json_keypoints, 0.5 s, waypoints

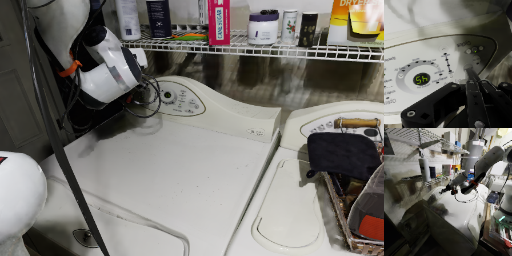R 665 256 153, 66 25 -71, -3 95 30, 0. Camera -22 -373 504, 74 44 -51, 48 -88 -6
{"arm": {"points": [586.3, 226.6, 238.2, 665.5, 246.9, 149.8, 664.8, 265.9, 155.8]}}

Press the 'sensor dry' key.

{"arm": {"points": [592.2, 227.5, 242.0, 672.9, 248.2, 155.0, 672.2, 267.6, 161.4]}}
